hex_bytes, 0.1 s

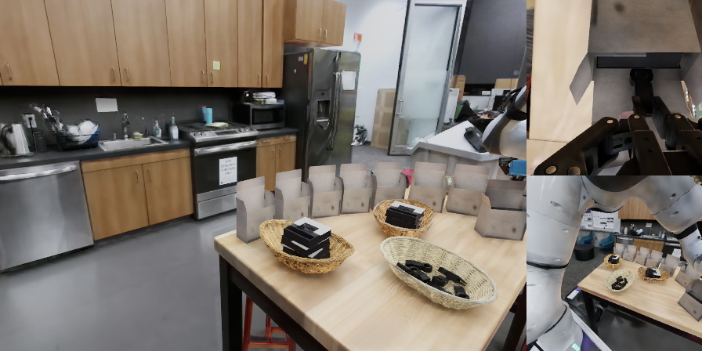R 815 286 878, 31 78 54, -87 0 49, 15. Camera 423, 0 31 95, 100 -1 0

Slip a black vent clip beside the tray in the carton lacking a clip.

80B801810800800800FF9
